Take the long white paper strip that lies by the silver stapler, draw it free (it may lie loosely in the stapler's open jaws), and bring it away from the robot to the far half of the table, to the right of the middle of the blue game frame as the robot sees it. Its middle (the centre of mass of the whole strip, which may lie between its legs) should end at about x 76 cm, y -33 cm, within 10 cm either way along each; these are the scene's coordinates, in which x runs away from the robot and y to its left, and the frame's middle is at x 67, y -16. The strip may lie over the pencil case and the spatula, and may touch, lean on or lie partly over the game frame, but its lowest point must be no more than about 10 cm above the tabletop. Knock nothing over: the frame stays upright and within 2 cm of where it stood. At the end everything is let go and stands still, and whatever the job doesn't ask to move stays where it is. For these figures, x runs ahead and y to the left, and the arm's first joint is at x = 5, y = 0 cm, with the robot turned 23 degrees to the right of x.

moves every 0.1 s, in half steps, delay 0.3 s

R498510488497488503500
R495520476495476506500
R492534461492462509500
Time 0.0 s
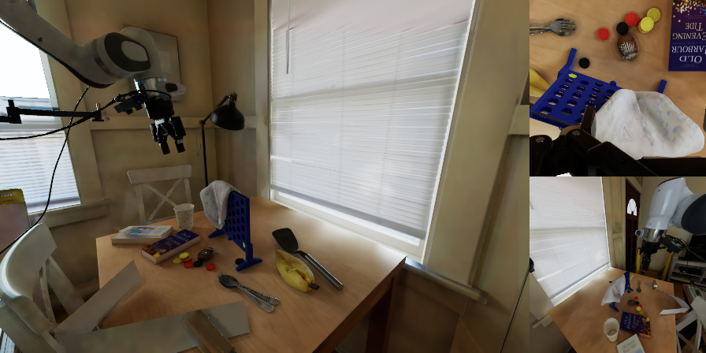C514 R428525419520598503421514559088e370437308

R489540451491452511500
R487540445491448513500
R484538442493446513500
R484536442493446513495
R482536441493444513495
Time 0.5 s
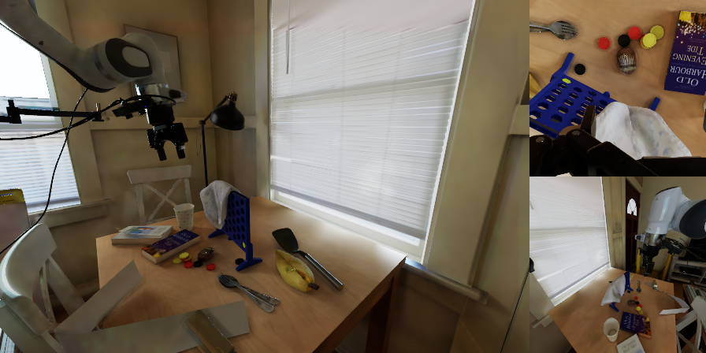C514 R427531414516599500411514543088e370437307

R482536443493444513495
R480536443493444513500
R480536443494444514500
R480536443494444514500
R482536443494444514500
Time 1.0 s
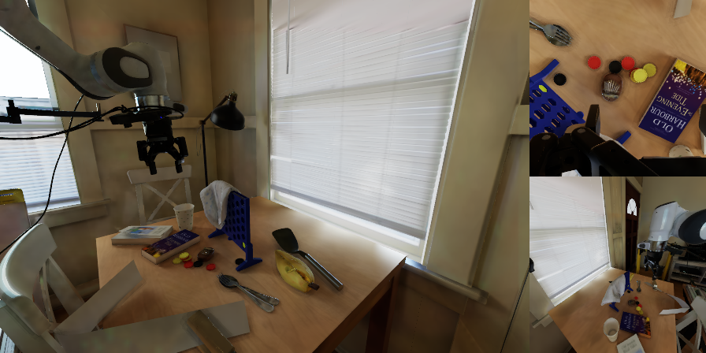C514 R426540404508600496401509510082e370437304

R482536443494446514500
R480536443494446514496
R481534445494446514500
R481534445493444513495
R482534443493444513500
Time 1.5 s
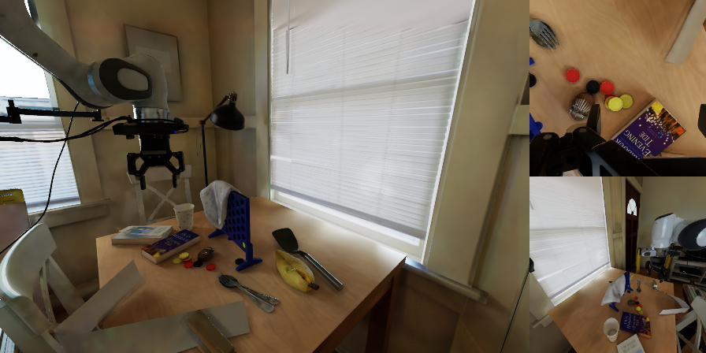C514 R424548394502600490403500476081e371437302

R484534442493444513500
R488534441493444511500
R490534440493444511500
R491534442493444511500
R491534442493442511500
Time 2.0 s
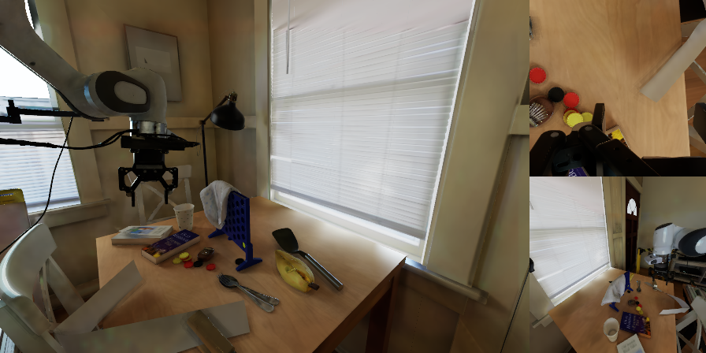C514 R421557385497599484417489445075e372437302

R491536444493442511500
R492536446493444511494
R492538448493444511494
R494540447493444511495
R495540449493444511500
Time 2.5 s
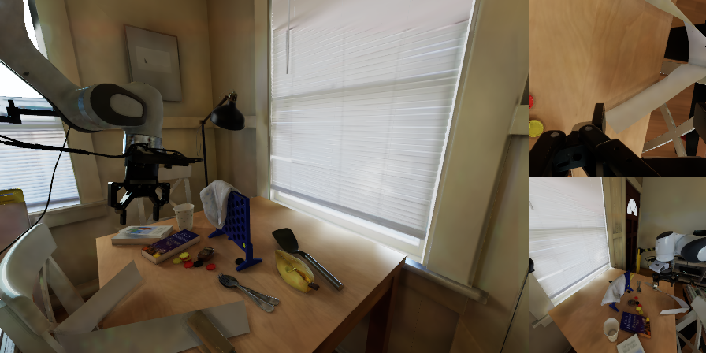C514 R419565374497597475442478422074e373437301

R495542449493444513500
R493544452493444513500
R493544452491444513500
R493544452491444513500
R493544452491444513495
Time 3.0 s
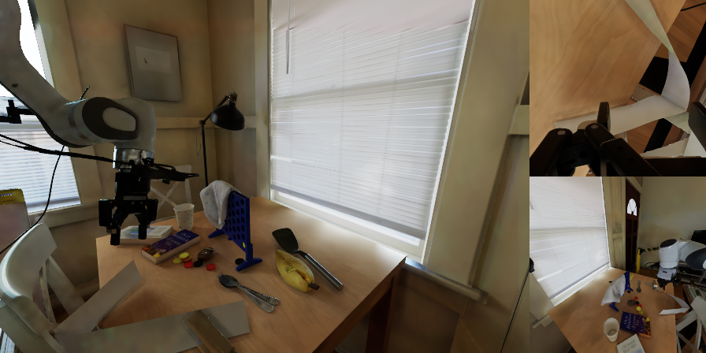C514 R418572364500595468473469409068e374437301

R494544454493446513495
R496532466497458509500
R497528471497464509500
R497522476496468508500
R499522477498470507500
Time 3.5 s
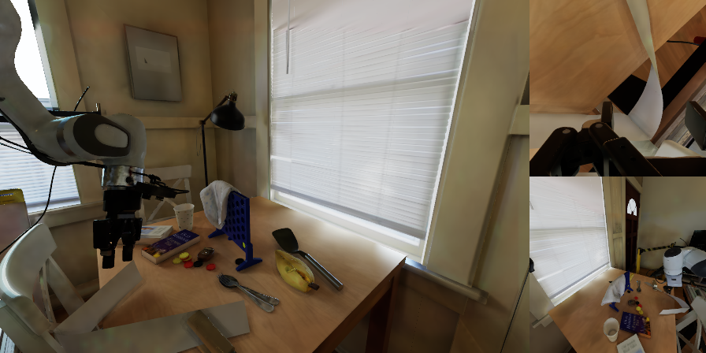C514 R416580354505592461506461408063e375436302

R499520482498472507500
R498514488500480506500
R499512490499482504500
R501512491499484504500
R501512489499482504500
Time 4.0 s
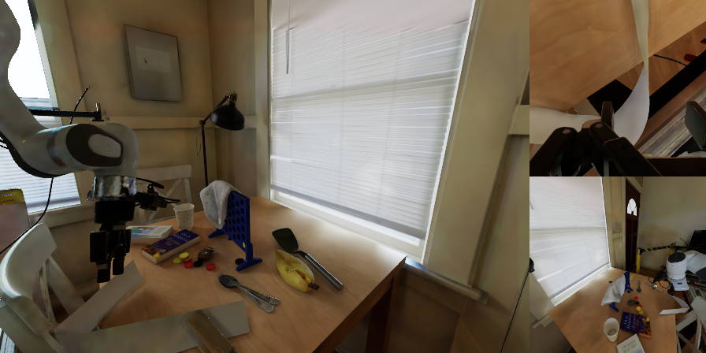C514 R416585349508591459524458412063e376436303

R498514488500482506500
R499514490500484506500
R500510494501488504500
R501506497503492503500
R503502501503494501500
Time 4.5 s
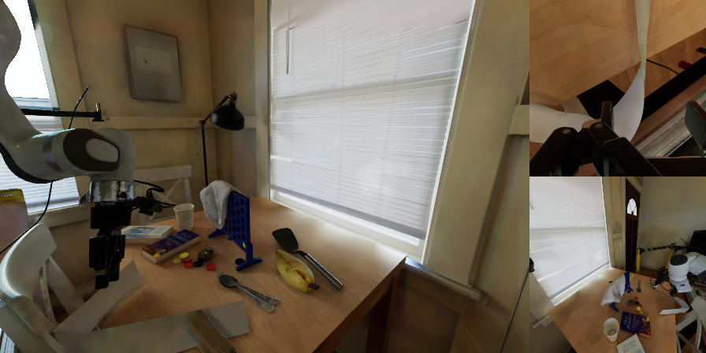C514 R415587347510590458533457416063e376436304

hold
hold
hold
hold
hold
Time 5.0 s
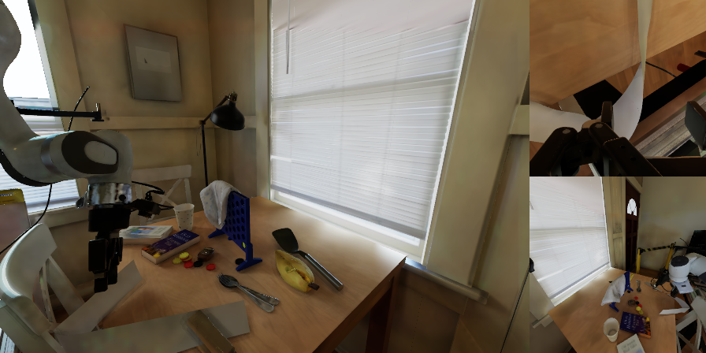C514 R415587346511590458536457417063e377436304

hold
hold
hold
R503520491501502504491
R505540482502506506491
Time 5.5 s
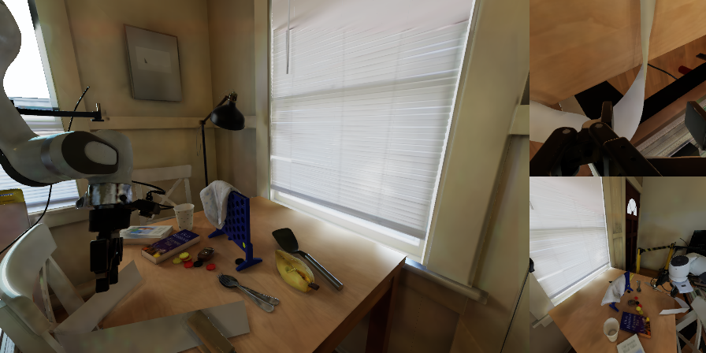C514 R415588346511590459537458417063e377436304

R508564470500508508485
R512578463499508509491
R513572467496508508494
R511566469495508506491
R509558476497506503491
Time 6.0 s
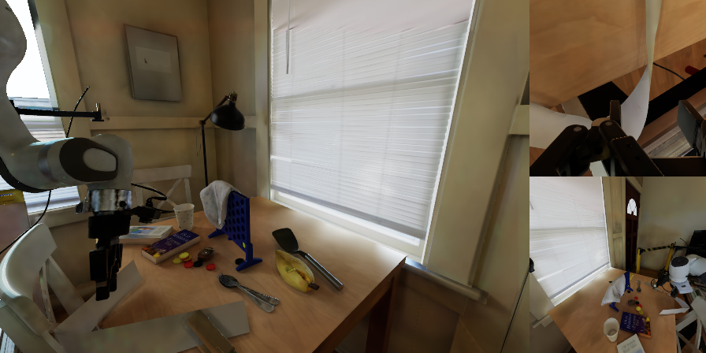C514 R415592344509592461537461416048e379437307

R511550480497506499494
R510544484497506499500
R509534489497508499500
R510528491497508499494
R512526492497508497494
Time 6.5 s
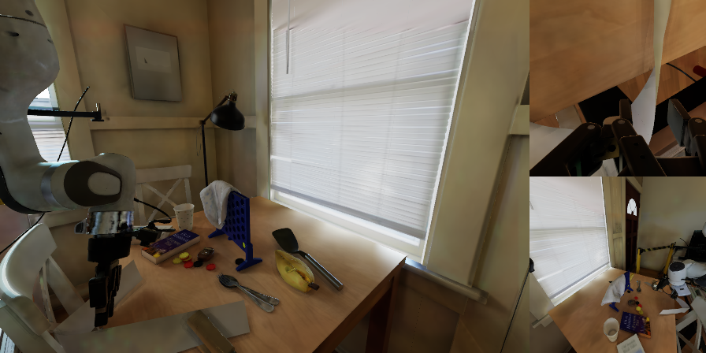C514 R416602339505592461539462416036e387438318

R513526494497506497494
R512526492497506497500
R512528492497506497500
R513524494497508499500
R513520496497508499470
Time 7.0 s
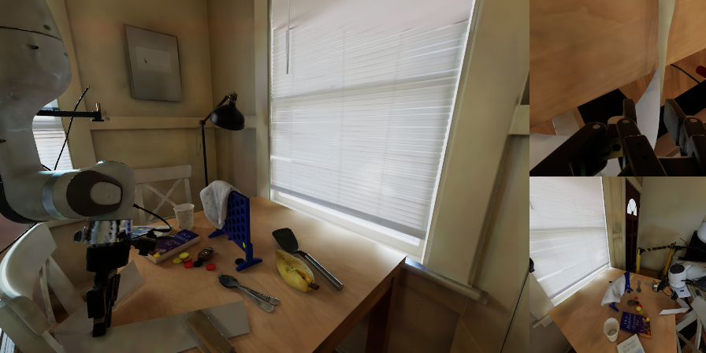C514 R416606337505592460539462416030e391440323

R512514498497508499470
R513512500499506496474
R511510501499506496484
R511508501499506496494
R511508501
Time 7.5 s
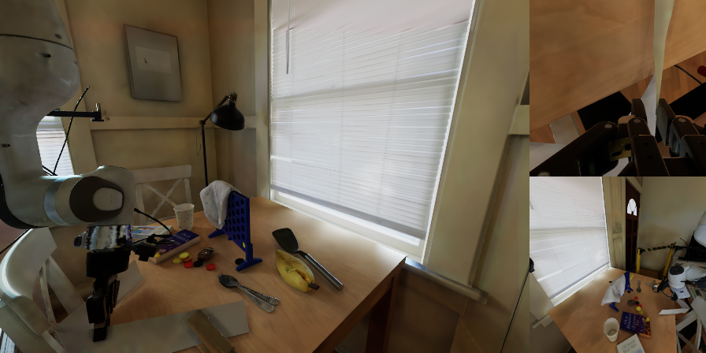C514 R416608336504592460538462416011e393441325

R509508501
R509508501
R507508502
R505508503
R505508503
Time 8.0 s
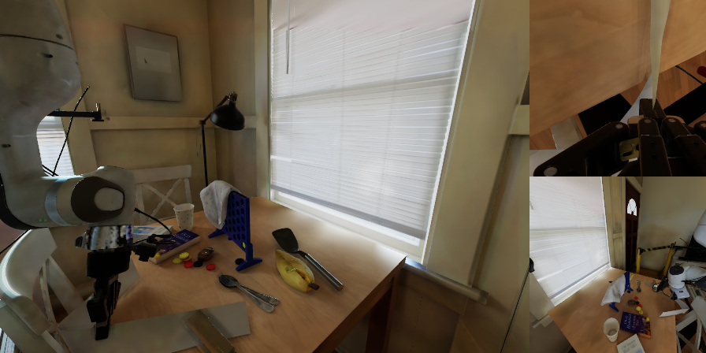C514 R417608336505592460536461415003e393441325

R505508503
R505508503
R505508503
R505508503
R505508503
R505508503
R505508503
R505508503
R505508503
R505508503
R504508501
R505508503
R505508503
R504508501
R494502521
R485494540
R473488561
R462480581
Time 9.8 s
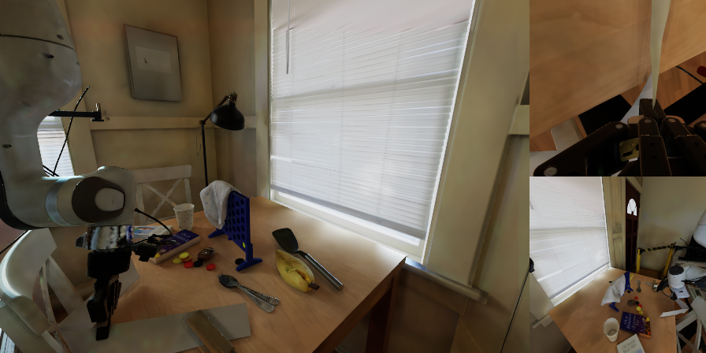C514 R417608336505592460536461415003e393441326

R456472581
R454464575494496502497
R473434554487504498497
R493404538482512495497
R536390516486520496497
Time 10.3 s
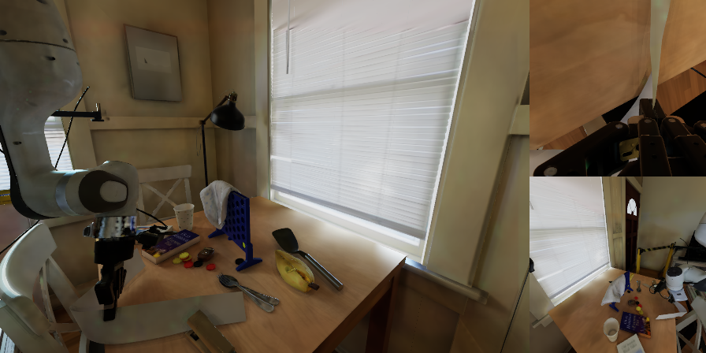C514 R413607348505592462534462414003e390441327

R572384503493524498497
R584402489500524500497
R587420477503522503497
R578436476504520507497
R547454481502512508497
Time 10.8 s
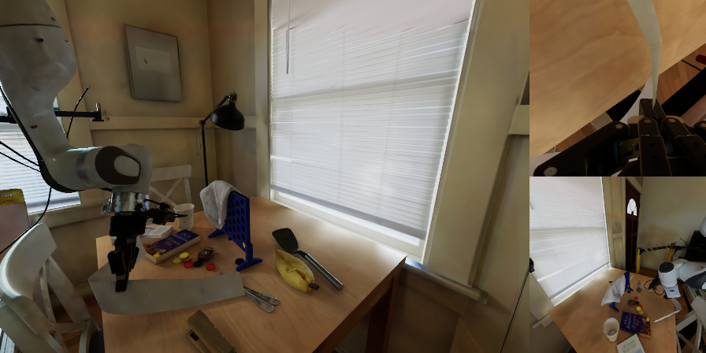C514 R418594355505589455523455414003e385439322

R546456486502512508497
R548454487502512508497
R561450487502516508497
R543456489502512508497
R545456490505512509497
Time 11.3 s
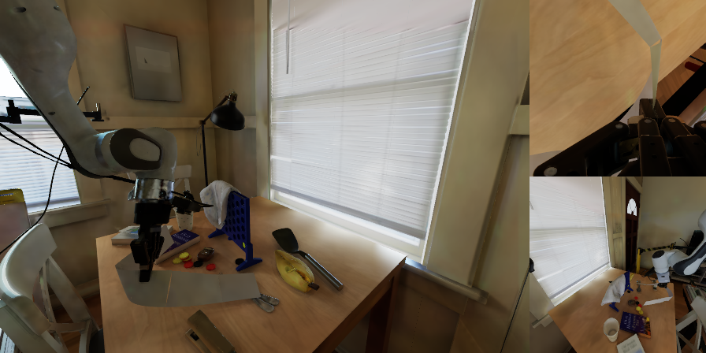C514 R434586352500591458512458410003e386438316

R548456492505514509497
R558452491505516509497
R542460495503512510497
R545458497505512511497
R547458498505512511497
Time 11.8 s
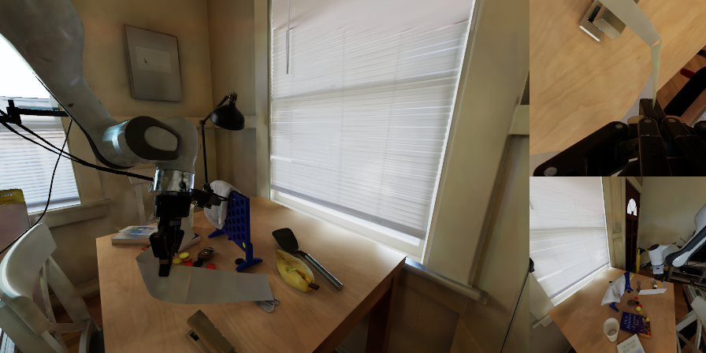C514 R448580349497592460503460408003e387438314

R558456499505516511497
R542464502504512511497
R557454501505506511497
R572442503505502511497
R592424505507500510497
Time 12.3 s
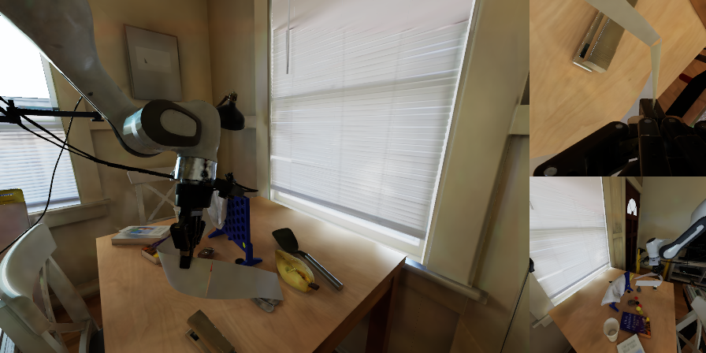C514 R461573346493593464494464407003e389438313

R604414505510500512497
R605412507512500511497
R599414509512498511497
R576432514510498512497
R554448519508496512497
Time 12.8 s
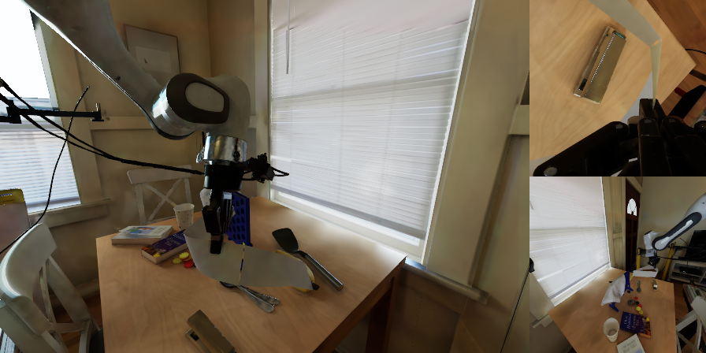C514 R479561344493594468491467406003e393439314

R524472522504496511497
R501486525504496511497
R487494525504496511497
R480496525504496511497
R478494524504496511497
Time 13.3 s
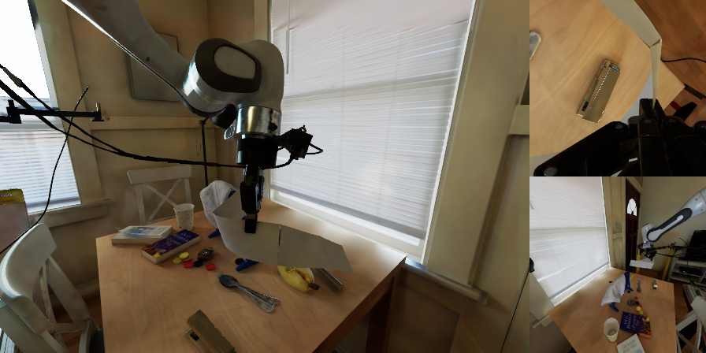C514 R495551342493595471490471405003e398441316

R478492524505498511497
R482492522505498509497
R489494518502498506497
R493498511
R497502505
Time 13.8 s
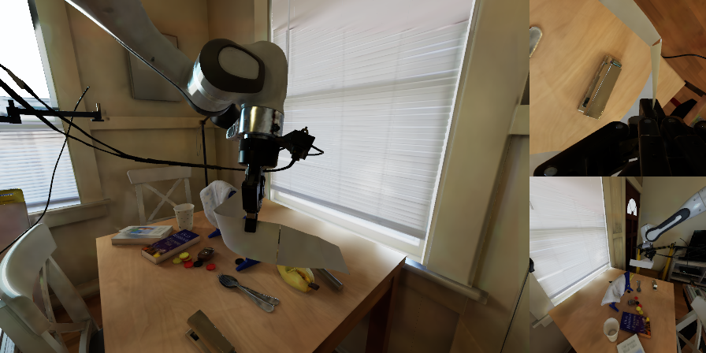C514 R494550343490595472492471405003e399441317

hold
hold
hold
hold
hold
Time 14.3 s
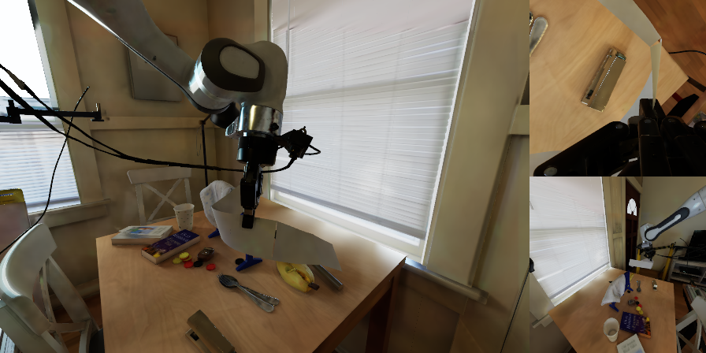C514 R493550345488595472494471404003e399441318

hold
hold
hold
hold
hold
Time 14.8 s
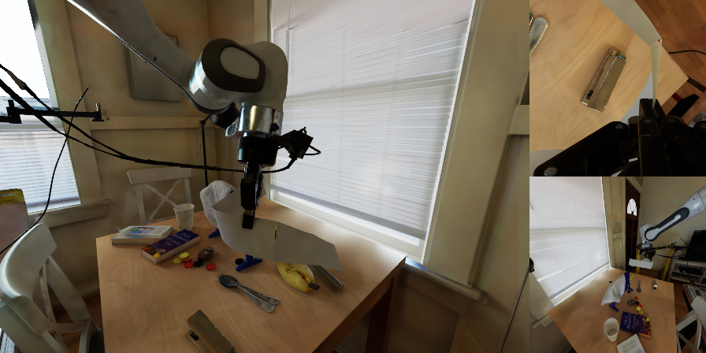C514 R493550345488595472494471404003e399441318

hold
R515494516
R532488536
R547482559
R557482575
R561484584
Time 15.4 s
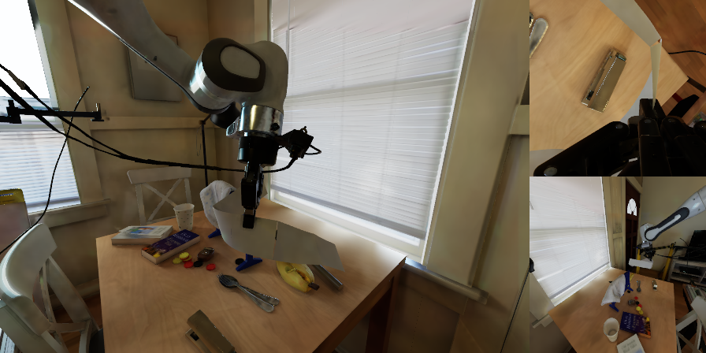C514 R494549346489595472493472404003e400442319

R547492565
R548494567
R547492571
R553488582
R543492571
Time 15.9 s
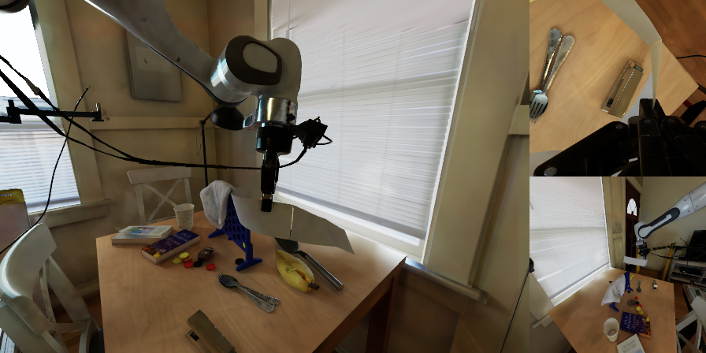C514 R502546357489596473493472404003e406446325

R542496575500498500497
R540498582
R543496591501500497497
R534498575
R531502580501502497497
